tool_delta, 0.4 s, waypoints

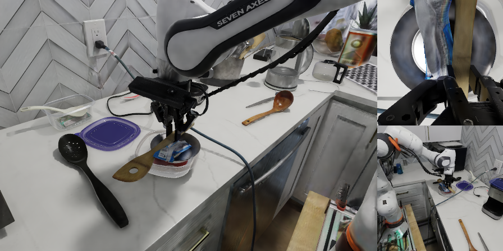R -19 386 564, 0 100 0, -86 0 51, 23. Camera 468, 3 53 85, 100 -6 0

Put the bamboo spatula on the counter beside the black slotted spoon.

R500509444500500502477
